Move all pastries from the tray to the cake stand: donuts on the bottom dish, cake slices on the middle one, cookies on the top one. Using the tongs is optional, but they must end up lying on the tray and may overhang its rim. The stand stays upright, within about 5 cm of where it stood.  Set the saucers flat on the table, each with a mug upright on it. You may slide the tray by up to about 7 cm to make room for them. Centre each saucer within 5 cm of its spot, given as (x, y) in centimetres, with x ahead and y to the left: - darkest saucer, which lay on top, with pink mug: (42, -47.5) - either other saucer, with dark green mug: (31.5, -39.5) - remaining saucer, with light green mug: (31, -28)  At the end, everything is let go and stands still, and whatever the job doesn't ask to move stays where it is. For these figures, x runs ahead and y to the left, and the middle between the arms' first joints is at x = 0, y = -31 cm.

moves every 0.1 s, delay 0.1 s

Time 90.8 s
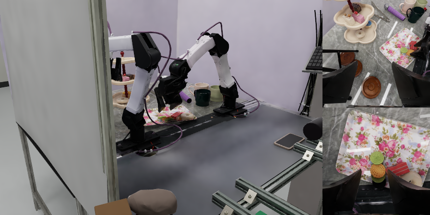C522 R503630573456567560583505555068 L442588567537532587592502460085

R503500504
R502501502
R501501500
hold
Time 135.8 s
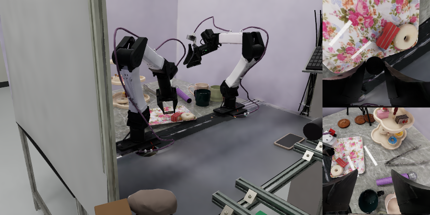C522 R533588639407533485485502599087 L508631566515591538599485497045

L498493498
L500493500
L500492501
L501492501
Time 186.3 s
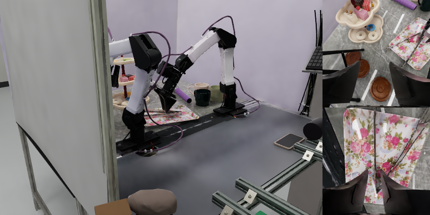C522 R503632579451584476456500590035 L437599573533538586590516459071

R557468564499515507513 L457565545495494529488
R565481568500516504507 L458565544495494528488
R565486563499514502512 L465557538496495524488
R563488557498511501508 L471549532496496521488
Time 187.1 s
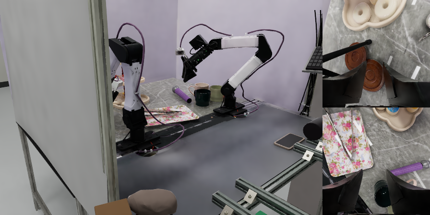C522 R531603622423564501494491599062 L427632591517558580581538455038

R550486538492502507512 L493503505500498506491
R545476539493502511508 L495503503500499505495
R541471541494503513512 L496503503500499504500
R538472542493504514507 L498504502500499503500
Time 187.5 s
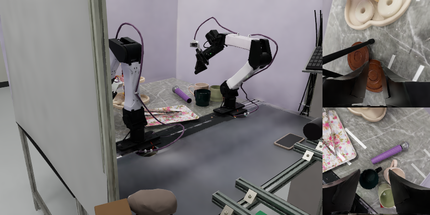C522 R550596643420558518515491598075 L425633592514558580580541457027

R532477535492503513509 L498504502
R526480529492503513505 L499503501
R514484515493500512505
R506486506494499512500
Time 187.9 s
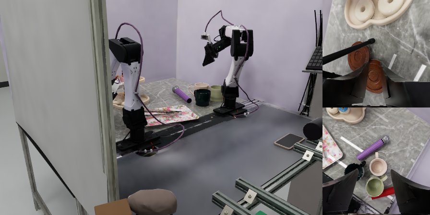C522 R563590660420554527529495596085 L425634592512558580579543457027

R498491496495497511500
R494496492494496509500
R492499490493496508500
R492499490493496507500
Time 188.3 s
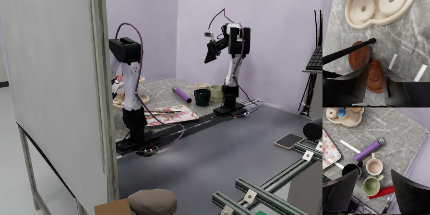C522 R566586664418550529530495595086 L424633592511558580579544457027

R492499491493496507500
R492500491493497507500
R493500492494497506500
R495499494496498505500
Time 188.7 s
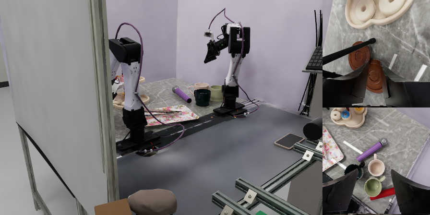C522 R565586662416548526529498596086 L424633592511558580579544457027

R497500496498499503500
R499500498
hold
hold
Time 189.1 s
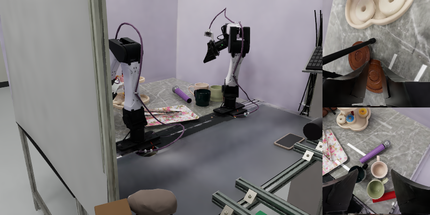C522 R564586661414546523527502596086 L424633592511558580579544457027

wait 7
L496504506500501500500
L491508512501503500500
R500502501 L487512518501504501500
R501502501 L482510524503505502500
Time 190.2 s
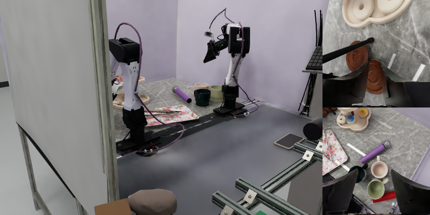C522 R564586661414546523527502596086 L424637592513560579580541456027

L482504524505505505500
L484501522506504506500
L487500518506503506500
L489501516506503505500
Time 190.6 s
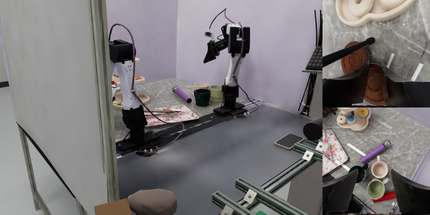C522 R564586661414546523527502596086 L422642596515561578580539454027

L490498514505502505500
L490495512505502505500
L492495509504502504500
L492495508503502504500
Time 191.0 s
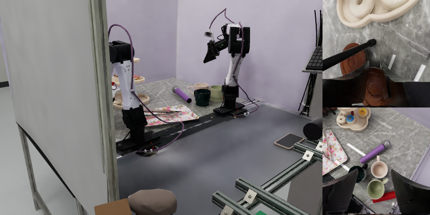C522 R564586661414546523527502596086 L421643598516559579579541454027

L493495508503502504500
L493495508503502504500
L493495507503501504473
L495496505502501503473
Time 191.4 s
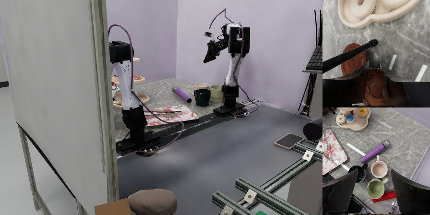C522 R564586661414546524527502596086 L420643599515559580578542454022

L497496503502501502482
L498498501
hold
hold
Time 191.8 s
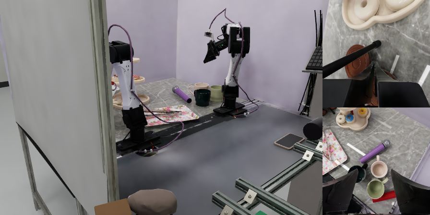C522 R564586661414546524527502596086 L419642600515557581576545454000

L501499498502500500500
L501498497504500501500
L501497496506500501500
L502499492507499501500
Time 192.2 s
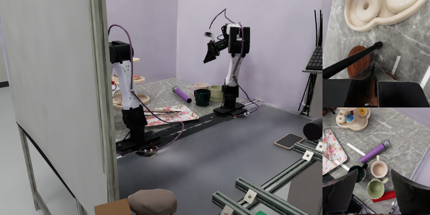C522 R564586661414546524527502596086 L418641601515555582575548455000

L503500489506499501500
L501499488507498501500
L500496490507499501500
L500495491507499501500
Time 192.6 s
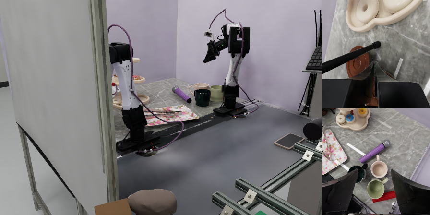C522 R564586661414546524527502596086 L419642600514551585574551457000

L499495493505499501500
L500496494503498500500
L501497494
L501499493
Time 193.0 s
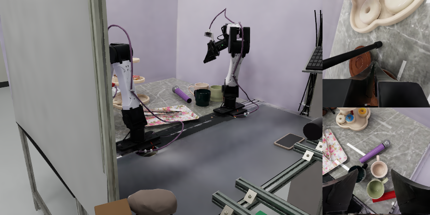C522 R564586661414546524527502596086 L419640600514547587573555459000

L502500492
L502500493
L500497496
L499496499
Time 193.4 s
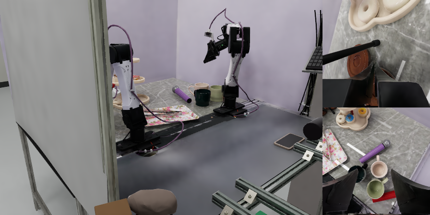C522 R564586661414546524527502596086 L420641598514547587574554460000

L499497500
hold
hold
hold
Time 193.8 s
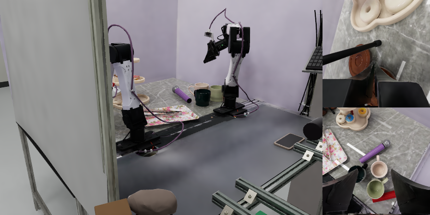C522 R564586661414546524527502596086 L419640598513546588575554461000

L498498499499499504500
L497495499498497507500
L496492499497496511500
L495491500496495513500
L492494501495495514500
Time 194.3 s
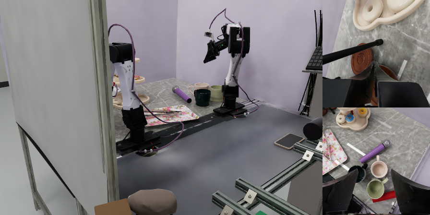C522 R564586661414546524527502596086 L418638597509547588574557463000

L492498502494496514500
L488504504494496513500
L485506505494496513500
L482506507494496514500
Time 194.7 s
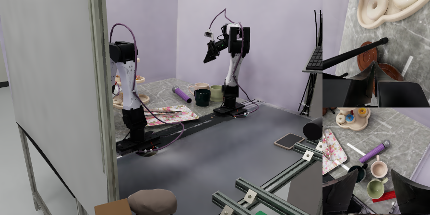C522 R564586661414546524527502596086 L417636597501549587569563464000

L479505510495496514500
L479507512495497514500
L478507514496497513500
L483509512497498511500
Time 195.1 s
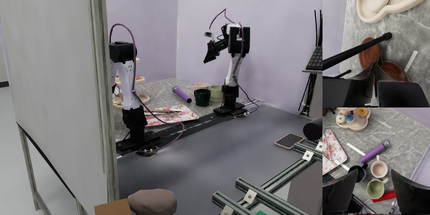C522 R564586661414546524527502596086 L414637597494552585566566464000

L486510511498499509500
L490510510499500507500
L491511509499500506500
L494511507498500504500
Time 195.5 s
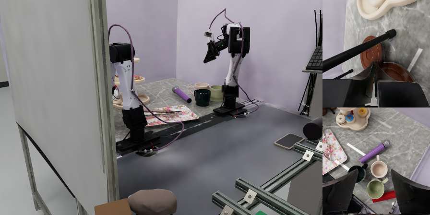C522 R564586661414546524527502596086 L411639599490552585562570464000

L495510505497500503500
L496509504497500503500
L497509504496499502500
L499509500496499501500
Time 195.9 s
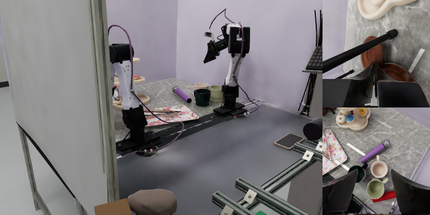C522 R564586661414546524527502596086 L410639600490551585561571465000

L502509496495499499500
L505509491494499497500
L508509487494498495500
L511509483493498492500
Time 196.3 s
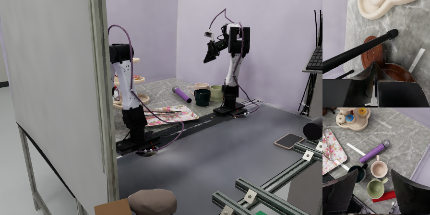C522 R564586661414546524527502596086 L410639600489552585561571465000

L514510481492498491500
L516510479491497488500
L516511478491497487500
L516511477491496485500
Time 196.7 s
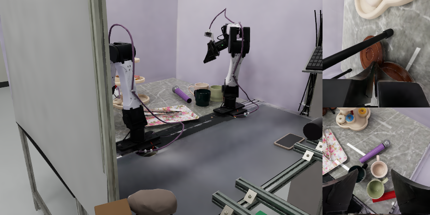C522 R564586661414546524527502596086 L412639598491554583563568463000

L516512477491496484500
L517512477491495483500
L518512478491496483500
L519512478491496482500
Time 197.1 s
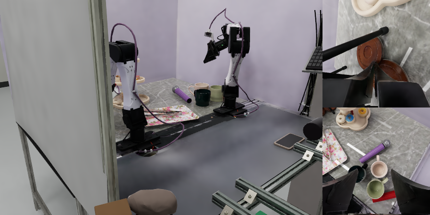C522 R564586661414546524527502596086 L414638594493559581571560462000

L519512478491496482500
L519511478491495482500
L517505482494496484500
L515500484496496486500
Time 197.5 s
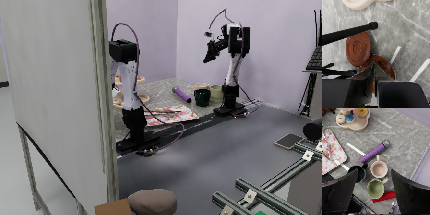C522 R564586661414546524527502596086 L417641589498565576579548461000

L514498485497496486500
L513499486497496487500
L514500488497497487500
L511500491497498490500
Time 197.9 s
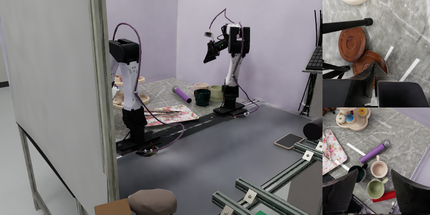C522 R564586661414546524527502596086 L420642584502568573585537464000

L509499495498499493500
L506490498498498493500
L505481500498497492500
L509473501498495490517
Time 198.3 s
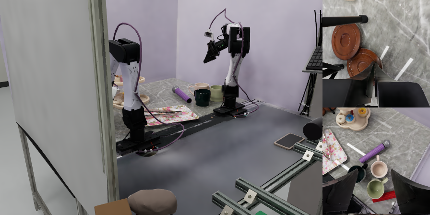C522 R564586661414546524527502596086 L423642582505570571588530464000

L513468501498494490517
L519472498498494490530
L522478496497494490517
L518488497497496492512
